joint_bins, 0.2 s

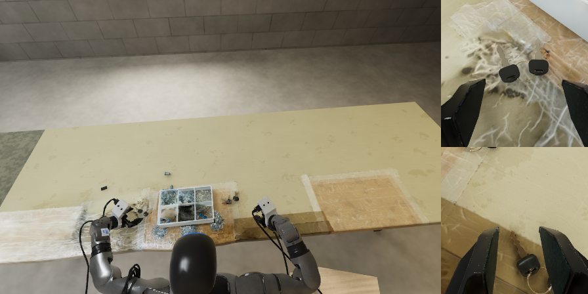R joints -13 -72 -15 -19 68 62 17, 288 -230 35, 61 34 -72, 46 -89 -3, 33. L joints -47 81 -27 36 -43 17 -65, 335 298 30, 55 -53 -64, -69 -73 0, 66. Camera -114 -61 963, 65 -2 -76, -7 -100 -3

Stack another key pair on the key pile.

149 119 122 140 105 102 171 108 128 128 128 128 128 128 128 208
